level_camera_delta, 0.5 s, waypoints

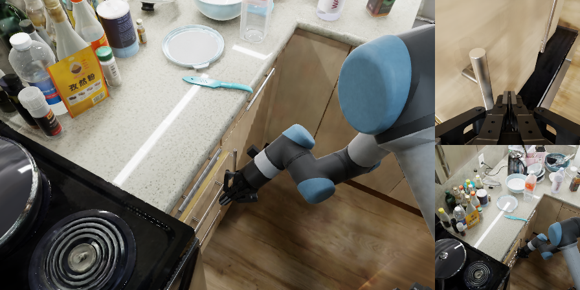R 22 867 412, -66 70 -27, 74 54 -41, 1. Camera 651, 0 82 57, 100 0 0

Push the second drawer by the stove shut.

R477503509501500503499
